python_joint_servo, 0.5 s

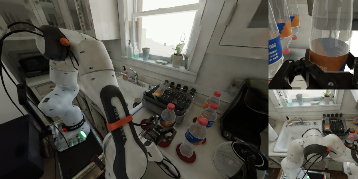R joints -40 24 -41 -133 111 76 -147, 351 -475 174, 99 -1 12, 1 100 1, 66. Camera 0 -594 563, 58 61 -54, 73 -69 0
arm.servo_j([-0.706, 0.427, -0.719, -2.319, 1.939, 1.324, -2.563])
arm.gripper.move(0.066)

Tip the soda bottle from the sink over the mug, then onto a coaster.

arm.servo_j([-0.720, 0.455, -0.711, -2.302, 1.944, 1.310, -2.578])
arm.gripper.move(0.026)
